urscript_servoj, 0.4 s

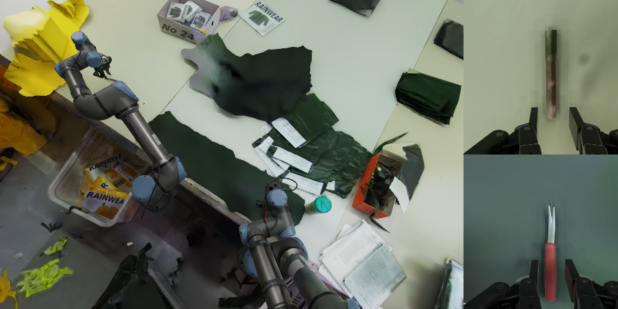R joints -45 -65 -155 -50 90 27, 249 -239 46, 0 0 -100, 31 -95 0, 28. L joints -23 -148 -45 -77 90 144, 454 1027 42, 0 -1 -100, -98 -20 0, 32. Camera 14 -164 1334, 29 17 -94, 52 -86 0
servoj([-0.7798, -1.1313, -2.6985, -0.8791, 1.5718, 0.4635]) # right
rq_move(173) # right
servoj([-0.4077, -2.5900, -0.7799, -1.3499, 1.5709, 2.5206]) # left
rq_move(161) # left

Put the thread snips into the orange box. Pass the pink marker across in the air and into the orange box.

servoj([-0.7820, -1.2069, -2.7241, -0.7798, 1.5714, 0.4669]) # right
rq_move(174) # right
servoj([-0.4091, -2.6038, -0.8011, -1.3150, 1.5707, 2.5115]) # left
rq_move(162) # left
